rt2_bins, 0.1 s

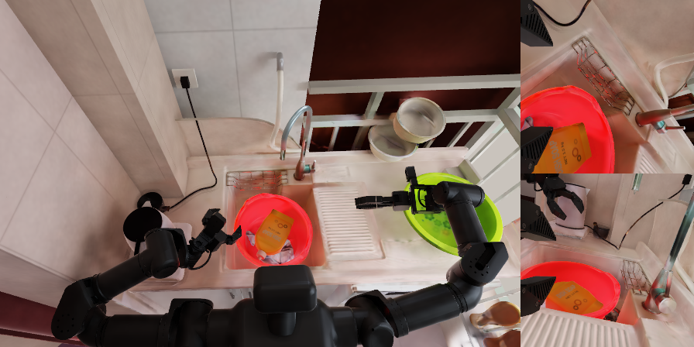R 425 -333 383, 15 93 -34, 18 -36 -92, 45. L 386 163 373, 73 -30 -61, -57 -76 -31, 93. Camera -87 44 1366, 56 -1 -83, -3 -100 -2

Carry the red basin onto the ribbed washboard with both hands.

0 133 139 122 109 141 127 148 127 123 120 145 129 114 67
